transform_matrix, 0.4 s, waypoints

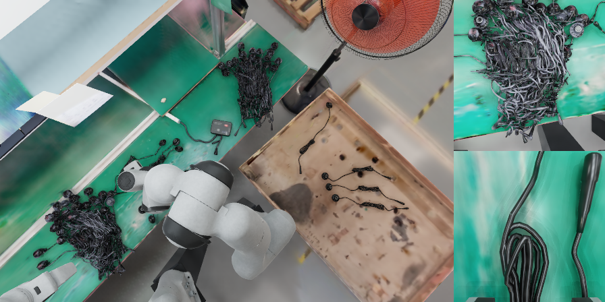R 474 45 164, 7 0 -100, 100 2 7, 46. L 307 397 453, 4 -3 -100, 0 -100 3, 78. Camera 226 -239 1246, 13 -10 -99, -59 -81 0
right matrix: -0.016 0.997 0.070 0.474 1.000 0.016 0.004 0.045 0.003 0.070 -0.998 0.164; gripper: 0.046
left matrix: 0.999 0.004 0.038 0.307 0.006 -1.000 -0.029 0.397 0.038 0.029 -0.999 0.453; gripper: 0.078

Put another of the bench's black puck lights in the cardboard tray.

right matrix: 0.071 0.996 0.056 0.463 0.997 -0.071 0.000 0.039 0.004 0.055 -0.998 0.240; gripper: 0.048
left matrix: 0.999 0.004 0.040 0.307 0.005 -1.000 -0.029 0.397 0.040 0.029 -0.999 0.453
